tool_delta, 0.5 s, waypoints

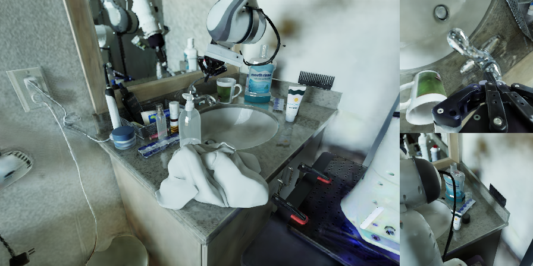R 26 235 856, -32 89 31, -95 -32 -7, 0. Camera 382, 0 51 86, 100 0 0

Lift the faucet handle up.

R498500501500500500501
